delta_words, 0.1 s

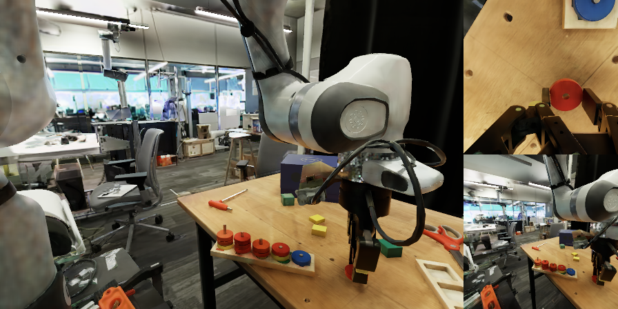R 214 284 354, -1 100 1, 34 0 94, 36. Camera 319, 0 21 98, 100 2 0

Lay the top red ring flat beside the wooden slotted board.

R right 13 down 16 near 2 ccw 1 tipright 1 close 36
